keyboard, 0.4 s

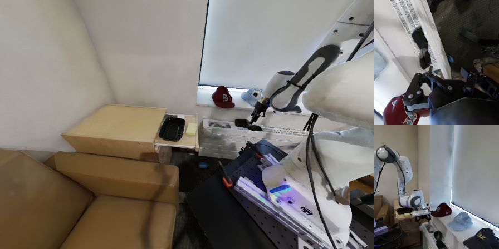R 501 435 627, 3 98 20, -50 19 -85, 85. Camera 480, 3 63 78, 100 -5 0

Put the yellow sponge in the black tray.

> a90 r4 w29 k1 e17 j2
